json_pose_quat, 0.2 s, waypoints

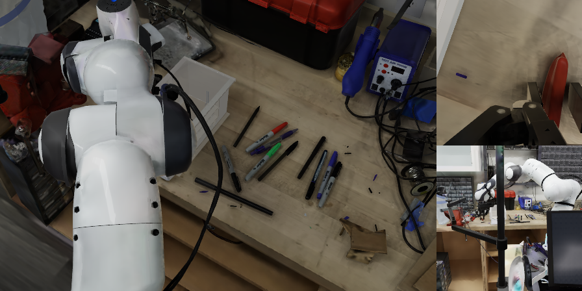R 621 505 15, 14 7 -99, -44 90 0, 28. Camera -100 -195 1072, 52 33 -79, 54 -84 0
{"arm": {"position": [0.621, 0.505, 0.015], "rotation": [0.077, -0.225, 0.971, 0.016], "gripper": 0.028}}

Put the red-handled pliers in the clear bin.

{"arm": {"position": [0.623, 0.506, 0.014], "rotation": [0.082, -0.225, 0.971, 0.016]}}
